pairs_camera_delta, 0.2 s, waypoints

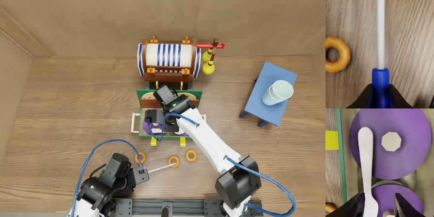R 18 63 755, -13 28 95, 3 -96 28, 29. L -119 285 744, 36 20 91, 29 90 -32, 15. Camera 869, -3 -33 -94

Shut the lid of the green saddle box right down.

R: position x=-1 y=-40 z=-36 rotation rx=+8.6 ry=+1.4 rz=+0.2 grip=+5 | L: position x=-27 y=-11 z=-14 rotation rx=+2.4 ry=-1.1 rz=-6.3 grip=-15
